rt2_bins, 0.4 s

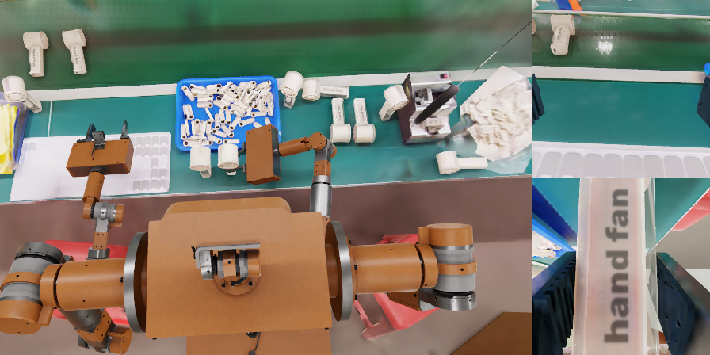R 366 46 72, 1 86 -52, -100 1 -1, 35. L 468 392 145, 94 1 -35, 2 -100 3, 88. Camera -49 -39 1253, 29 -2 -96, -5 -100 0

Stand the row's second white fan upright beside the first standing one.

0 126 130 122 128 128 127 58 128 128 128 128 128 128 0
